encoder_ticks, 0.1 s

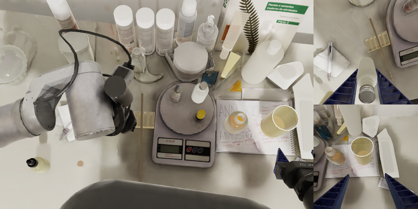R joints 32 -49 -2 -141 -24 48 -63, 295 -325 137, 71 6 -71, 7 -100 0, 78. L joints -44 40 -45 -118 47 100 38, 319 113 116, 16 -5 -99, -27 -96 0, 36. Camera 143 -11 889, 29 4 -96, 13 -99 0
2411,1489,2020,447,1778,2598,1334,78,1549,2508,1536,710,2585,3180,2475,36

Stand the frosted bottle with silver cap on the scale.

2411,1489,2020,447,1778,2598,1334,78,1432,2445,1461,811,2623,3143,2541,0
